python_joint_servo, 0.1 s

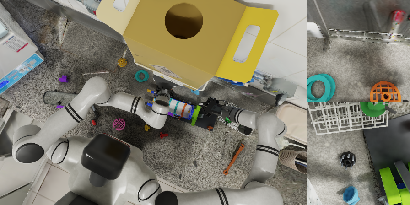R joints 46 54 -131 -57 -52 -78 275, 383 -268 106, 9 49 -86, -99 17 0, 9. L joints -99 -116 126 60 131 92 -269, 393 -71 66, 44 5 -90, 11 -99 0, 33. Camera 216 -84 933, 10 4 -99, 41 -91 0
right.servo_j([0.795, 0.945, -2.279, -0.999, -0.912, -1.354, 4.806])
right.gripper.move(0.009)
left.servo_j([-1.725, -2.032, 2.202, 1.050, 2.295, 1.608, -4.694])
left.gripper.move(0.033)

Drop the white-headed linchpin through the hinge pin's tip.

right.servo_j([0.788, 0.956, -2.285, -0.998, -0.920, -1.342, 4.801])
right.gripper.move(0.000)
left.gripper.move(0.034)
